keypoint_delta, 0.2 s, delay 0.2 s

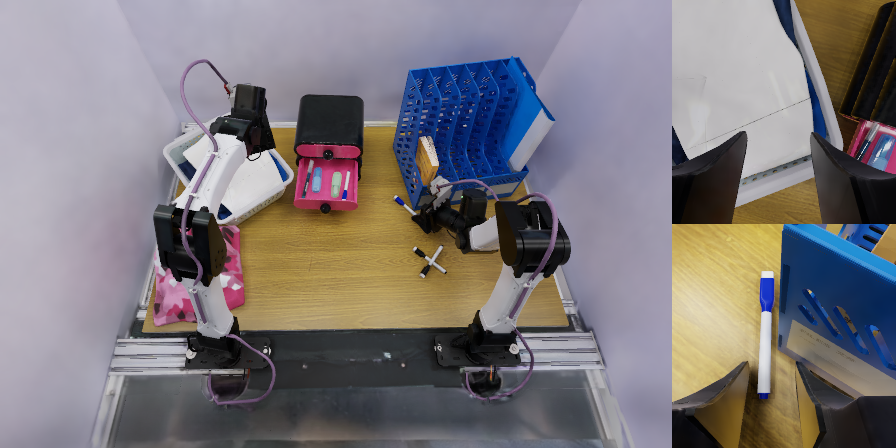R 246 943 567, -61 41 68, 74 -2 68, 37. L -217 746 656, -20 70 69, 95 -2 30, 52. Camera 962, 0 87 49, 100 0 0

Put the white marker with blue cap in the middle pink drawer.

R497509493528505523474507473 L500500500504500501495500499
